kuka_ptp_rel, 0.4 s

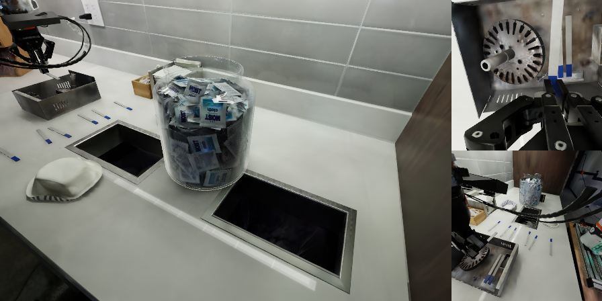R joints 29 24 12 -98 -6 124 -47, 517 425 129, 3 2 -100, -100 1 -3, 9. Camera 224 -541 395, 66 43 -61, 56 -83 3

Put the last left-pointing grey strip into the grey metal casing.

PTP_REL {A1 1.01, A2 2.89, A3 0.04, A4 -0.95, A5 -0.99, A6 3.64, A7 2.27}
GRIP(0.0)
